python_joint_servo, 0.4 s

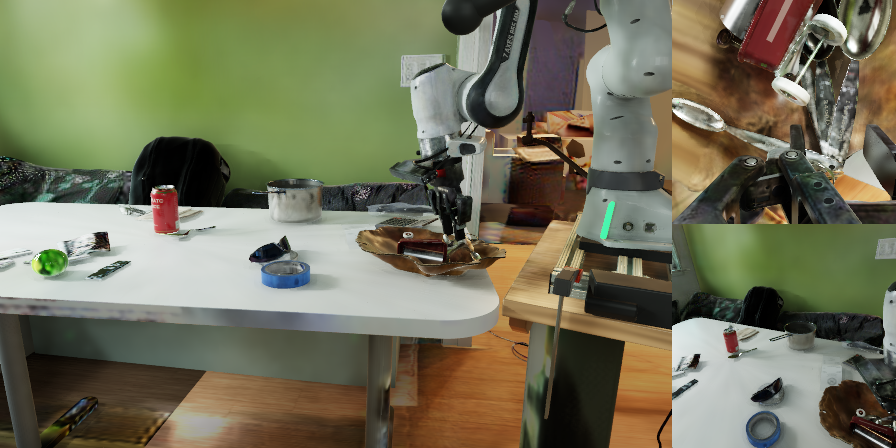R joints 25 6 2 -160 -9 155 164, 288 135 65, -15 -14 -98, 77 -64 -2, 43. Camera -30 1141 352, 51 -83 -25, -85 -52 0
arm.servo_j([0.429, 0.102, 0.029, -2.794, -0.150, 2.709, 2.854])
arm.gripper.move(0.043)

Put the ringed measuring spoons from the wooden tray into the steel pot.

arm.servo_j([0.428, 0.111, 0.029, -2.785, -0.149, 2.699, 2.853])
arm.gripper.move(0.042)
